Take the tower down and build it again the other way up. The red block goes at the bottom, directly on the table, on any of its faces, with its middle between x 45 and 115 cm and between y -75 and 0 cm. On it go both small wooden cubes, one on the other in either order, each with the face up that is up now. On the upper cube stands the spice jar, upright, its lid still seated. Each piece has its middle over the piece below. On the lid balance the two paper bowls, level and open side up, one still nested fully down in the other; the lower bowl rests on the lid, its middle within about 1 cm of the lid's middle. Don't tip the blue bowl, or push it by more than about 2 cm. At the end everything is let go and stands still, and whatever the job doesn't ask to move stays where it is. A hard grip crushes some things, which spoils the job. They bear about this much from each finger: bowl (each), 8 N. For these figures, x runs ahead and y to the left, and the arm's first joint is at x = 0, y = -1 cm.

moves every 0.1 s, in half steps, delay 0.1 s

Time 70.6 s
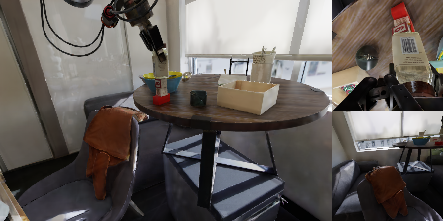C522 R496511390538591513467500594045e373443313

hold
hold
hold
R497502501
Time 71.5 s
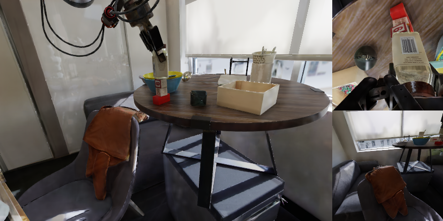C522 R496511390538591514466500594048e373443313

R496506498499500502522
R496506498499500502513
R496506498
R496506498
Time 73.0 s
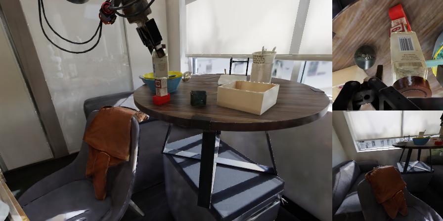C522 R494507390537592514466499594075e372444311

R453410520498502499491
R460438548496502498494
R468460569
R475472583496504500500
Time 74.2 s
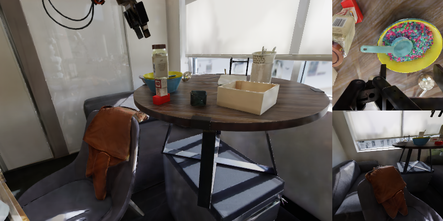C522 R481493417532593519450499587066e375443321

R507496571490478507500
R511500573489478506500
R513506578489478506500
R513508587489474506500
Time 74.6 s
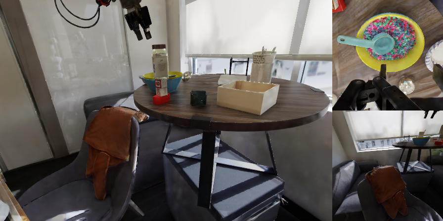C522 R480494429526595520439500579066e379444331

R513508572489480504500
R519514575489478506500
R520518575489476506500
R523522583489472506500
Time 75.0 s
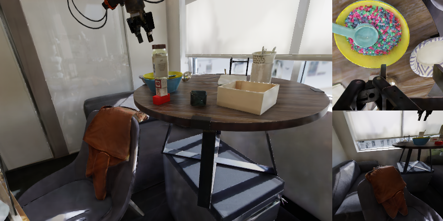C522 R479496441520596521429500570066e382446342

R525518566489480504500
R531528567489480504500
R535536567491480505500
R537542572490480507500
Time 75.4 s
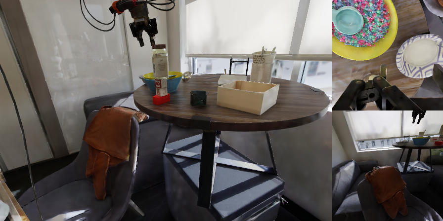C522 R480500452515597520420500560066e387451354

R535536558491484505500
R540544558492492503500
R542552557
R543560559
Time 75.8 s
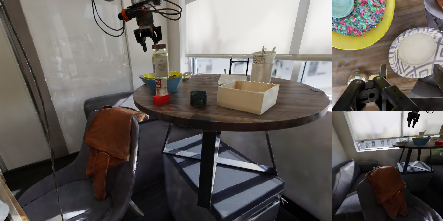C522 R483507462511598519415500553066e392458365

R539550544
R542558539
R540560532
R540560527
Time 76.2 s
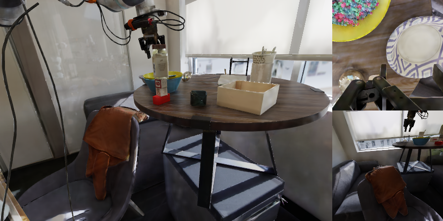C522 R486515470511598517415501552066e396465372

R539556525
R537540519
R535534516
R533528511
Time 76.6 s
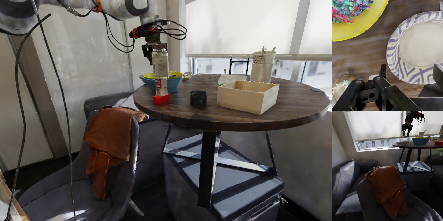C522 R488524473510598515415501552066e399470376

R530526507
R526524505
R524522505
R523522502
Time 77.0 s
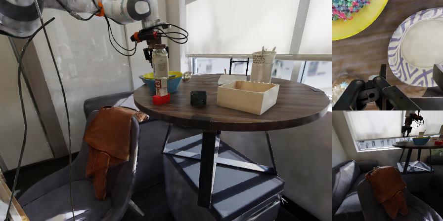C522 R489527474511598515415501552066e400472377

R523524502
R522524501
R521520498
R519514498
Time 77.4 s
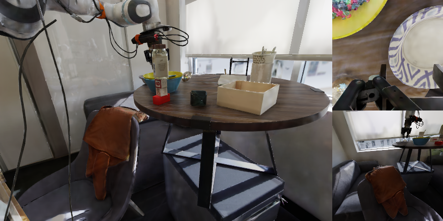C522 R490530475511598515415501552066e400473378

R517510497
R517506497
R517506497
R517506497
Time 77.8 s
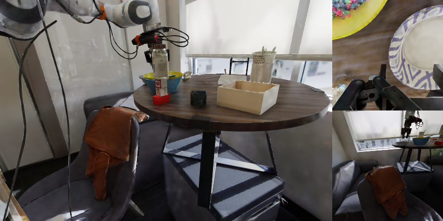C522 R490530475511598515415501552066e401473378

R515506496
R511506496
R503504499
hold
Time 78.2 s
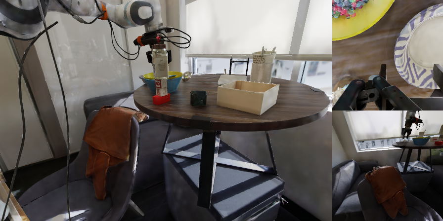C522 R492531474511598517416500553066e402473377

hold
hold
hold
hold
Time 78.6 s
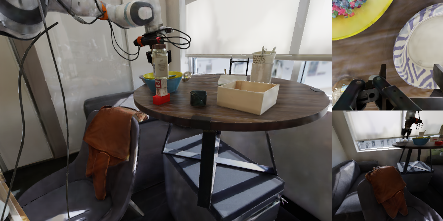C522 R492531475510598517415500553066e402473377

hold
R500518496
R501536494
R498554495
R496564494
R487556500
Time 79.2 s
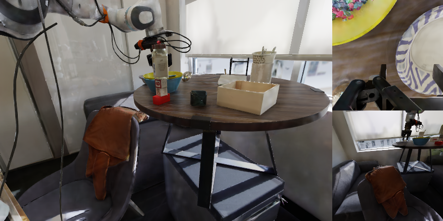C522 R493536475511598517416500554066e402473377

R480544506
R471524511
R467508515
R467500514
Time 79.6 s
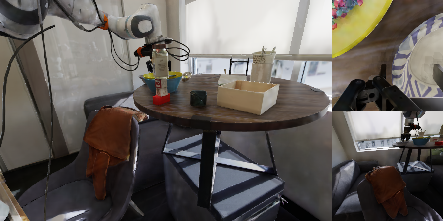C522 R491544476511598517416500554066e400473378

R472494509
R479494502
R487492494
R496470489
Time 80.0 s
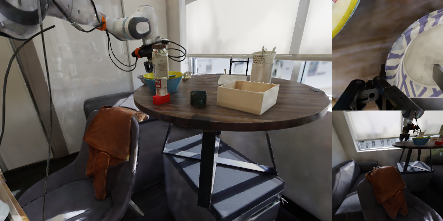C522 R487544479511598517415500553066e399473379

R500446487
R498422486494500493500
R495408482488500483500
R477414483478500472500
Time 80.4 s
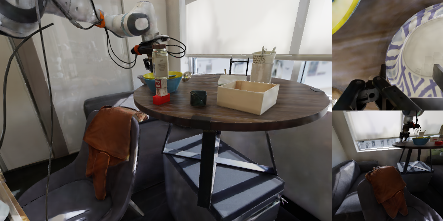C522 R488537479514597518415502553066e397471378

R457426489470500464500
R438442496467500461500
R429456496466500460500
R430468490465500457500
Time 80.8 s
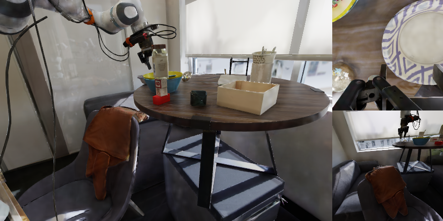C522 R481527482533594507417526550066e390469379

R432474484465502457500
R435480483465502457500
R435482483467502456500
R436486486467502456500
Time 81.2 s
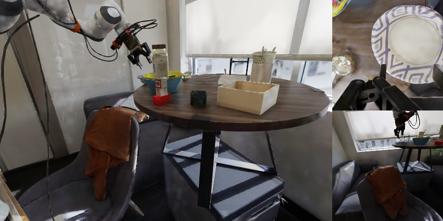C522 R471524484551586496423548543066e380467381

R439492490468502455500
R443502494466504454500
R450510499467504452500
R460522506468504450500
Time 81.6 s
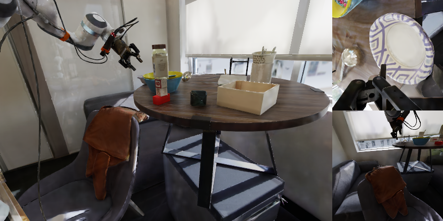C522 R460525486568572486435568533066e371469384

R467530509469504448500
R486518502476504461500
R497518501477504463500
R508510502479504464500
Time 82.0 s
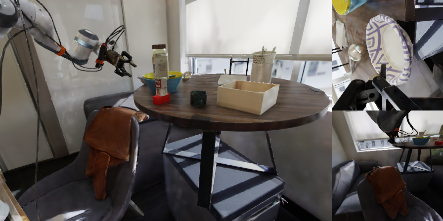C522 R453532488581555479449583523066e363475390

R513506501481506465500
R508498502485506471500
R508496502488506473500
R510492502489504475500
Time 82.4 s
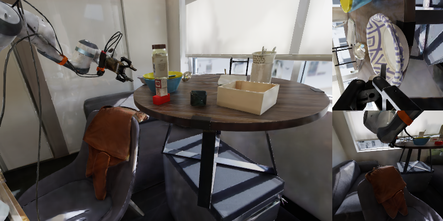C522 R453538489586544475459590515066e361481394

R511490501489504475500
R512490499488504477500
R510490498490504478500
R510490498490504478500
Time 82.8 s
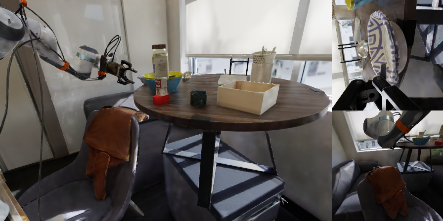C522 R455540489589536474465593511066e359485396

R508488497492506479500
R505482498493506481500
R503478499496506485500
R503474499497504488500
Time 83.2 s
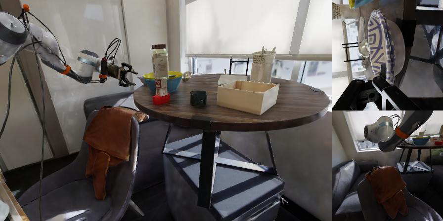C522 R456543489591531473470595508066e359488397

R502472496499504488500
R502472496499506488500
R502474496498506490500
R501480498497504492500
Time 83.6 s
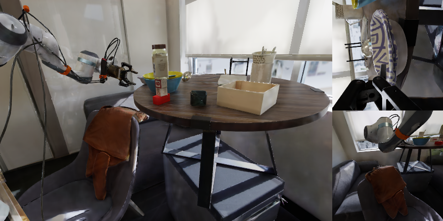C522 R456541489592529472472596508066e359489398

R500488500498502495500
R500496500
hold
hold
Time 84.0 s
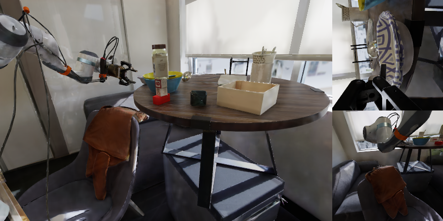C522 R456539489592526471475597508066e359490398

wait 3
R521504492
R540510485
R555516481
R565524479
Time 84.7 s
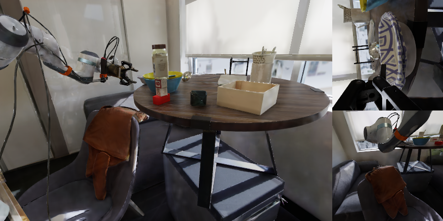C522 R458539488592525470476597508066e359491399

R564526485
R560528488
R547524493503494503500
R537522495503494503500
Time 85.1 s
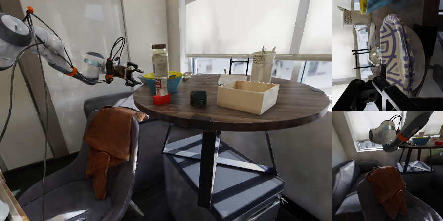C522 R466540485592524468477597507066e362491399

R524520500503494503500
R514518502503496503500
R509516504505496502500
R506514505505496502500
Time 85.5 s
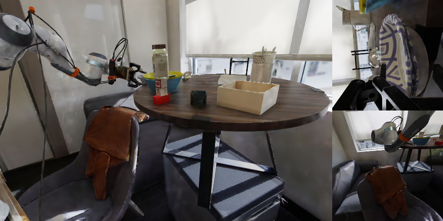C522 R469541484592524468477597506066e363491399

R506514505505494504469
R506514505503494503469
R507510503503496503472
R504506500503498503482
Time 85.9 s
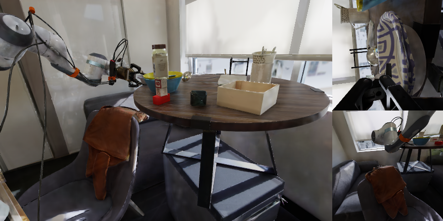C522 R470543484592525470476597507044e363491399

R503502499501498503492
hold
R499498497
R497498497
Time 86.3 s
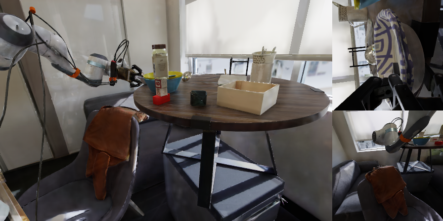C522 R471543485592525471476597507035e364491399

R497498497
R496498498
R496500500
R496502500
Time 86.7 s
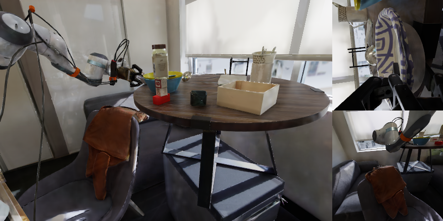C522 R471543484592526471475597508035e364490398

R495488502
R496472505
R495440496
R495416487
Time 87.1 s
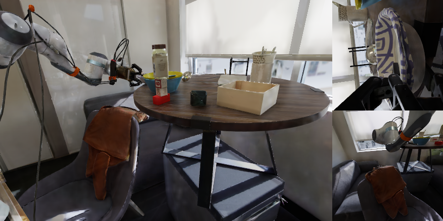C522 R470542485592526472475597508035e364488398

R498398455
R502390424
R504396394496504500500
R505406379497504503500
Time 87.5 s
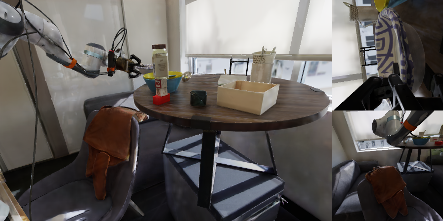C522 R471527481593525473476597509035e363480393

R506418371
R506426366
R506438375500498504500
R506448386500494504500
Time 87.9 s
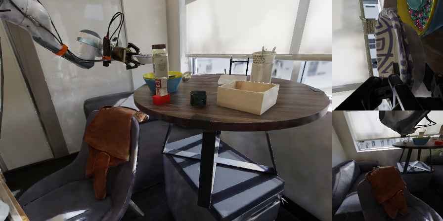C522 R474512462593524471477597507035e362464378

R506458401502492505500
R508460407502488505500
R509458407505486504500
R512460411505486504500
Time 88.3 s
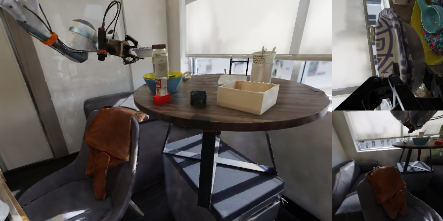C522 R475506451594523474477597505035e364453365

R514460407506486507500
R514458401504488506500
R514456401505490504500
R515456395505490504500
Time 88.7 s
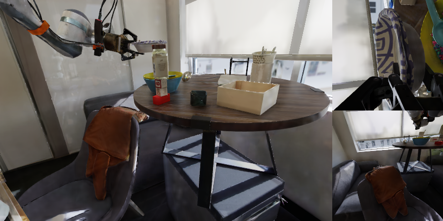C522 R477501440596524483476597503035e373446346

R516456393505490504500
R515456395503492503500e574508338
R519454392502492505500e561520339
R526450386501492503500
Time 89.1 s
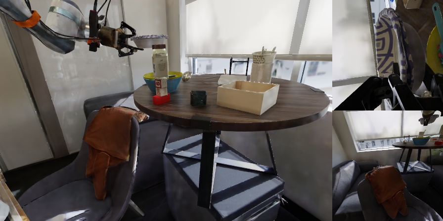C522 R478496428596525491475597503035e384445324

R528452390499494502500
R531456384497494501500
R532460383496494500500
R532464387496496500500
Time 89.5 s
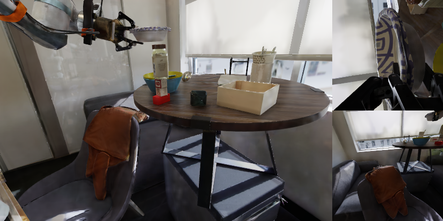C522 R481491416597525498475597503035e390449303

R533470385
R535476391
R534480397
R530486424
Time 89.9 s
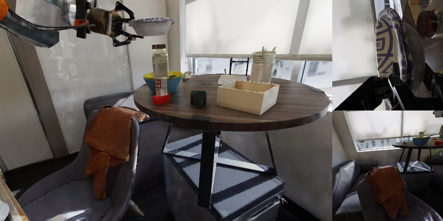C522 R483487401597525500475597502035e390456286

R530496435
R530504443495502502500
R530508448495504502500
R530516459495504502500e480502486
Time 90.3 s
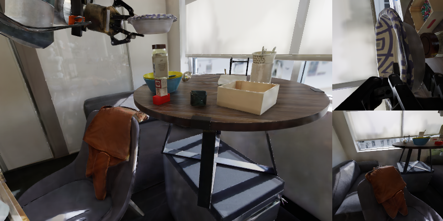C522 R485487393597525502475597502035e389461277

R528518469495504502500e483496499
R528520478495506502500
R526514481495506502500
R528514482497506503500
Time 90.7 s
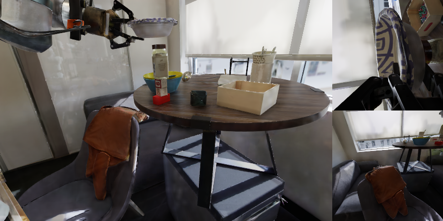C522 R484489391597525502475597501035e387462275

R530514483497508501500
R532512482497508501500
R534514483497508501500
R535514481497508501500
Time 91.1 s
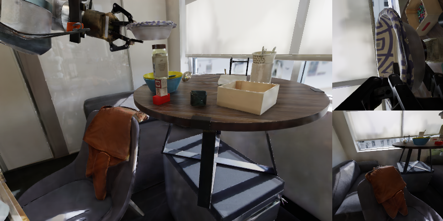C522 R484491391597525503475597500035e387462275

R535512481499508502500
R535508481499508502500
R534504483499508502500
R534502483497508501500
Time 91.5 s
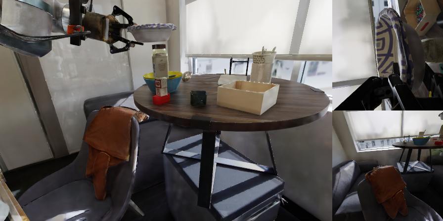C522 R484493391597525503475597500035e387462275

R534502483497508501500
R535502481497508501500
R533500485497508501500
R526496492497506501500
